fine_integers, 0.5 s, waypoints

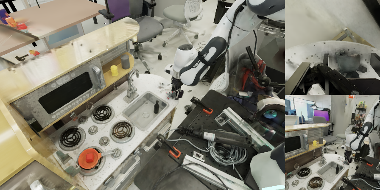R 521 -229 8, -1 0 -100, -81 58 1, 73. Camera 204 388 755, 46 -47 -75, -71 -70 0
52058,-22866,752,14315,-27871,-135,7256

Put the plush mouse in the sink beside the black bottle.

52241,-22714,712,14427,-27857,-103,7179
